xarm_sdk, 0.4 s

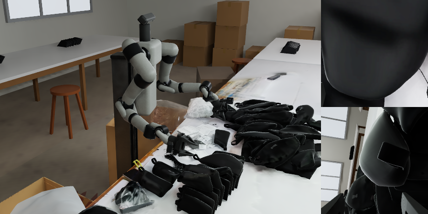R 381 -377 127, 96 -26 -12, -17 -18 -97, 49. L 471 280 64, 53 27 -80, -9 -92 -37, 89. Base. Camera 590 -1800 861, -24 91 -34, 97 25 0
right.set_servo_cartesian([381.3, -376.8, 127.5, -97.1, -12.4, -103.7])
right.set_gripper_position(462)
left.set_servo_cartesian([470.7, 279.9, 63.8, -155.1, -27.8, -17.6])
left.set_gripper_position(836)
base.move(0.0, 0.0, 0.0)

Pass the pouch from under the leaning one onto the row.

right.set_servo_cartesian([375.8, -375.2, 143.6, -96.8, -12.5, -104.3])
right.set_gripper_position(472)
left.set_servo_cartesian([477.5, 279.5, 63.1, -154.6, -28.2, -17.9])
left.set_gripper_position(850)
